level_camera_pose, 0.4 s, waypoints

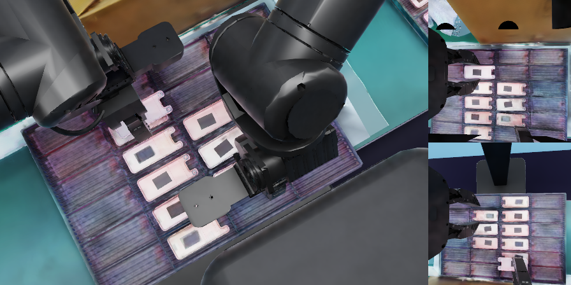R 70 683 67, 0 100 1, -49 0 87, 50. L -135 704 157, 0 100 1, 50 1 -87, 43. Camera 755, 0 99 16, 100 0 0
R517671267500600501451500587050 L466676289500600501550501413043

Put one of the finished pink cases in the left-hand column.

R504675251500600501451499587050 L448676279500600501549501413033
